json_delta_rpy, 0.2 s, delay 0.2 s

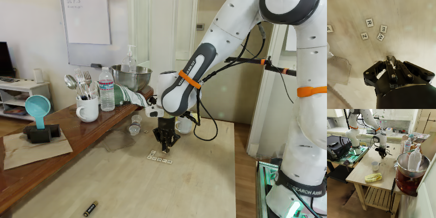R 482 -67 25, -1 0 -100, -98 22 1, 17. Camera 209 639 517, 36 -86 -37, -92 -40 4

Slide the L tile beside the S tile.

{"arm": {"position": {"x": 1.2, "y": -1.4, "z": -3.8}, "rotation": {"roll": -0.1, "pitch": -0.1, "yaw": 0.9}, "grip": 0.08}}
